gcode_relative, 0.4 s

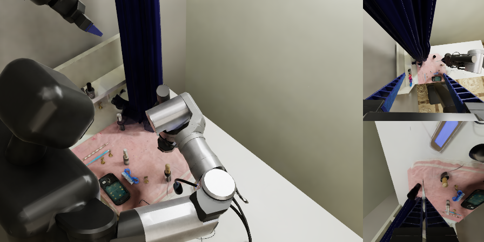R 435 14 128, 26 18 -95, -95 -10 -28, 7. L 344 219 539, 58 -9 -81, -15 -99 0, 103. Camera -113 -574 1208, 45 45 -77, 71 -70 0

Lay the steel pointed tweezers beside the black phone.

T1 G91 G1 X-27.5 Y42.6 Z3.1 A0.3 B-3.5 C15.8 S0.0
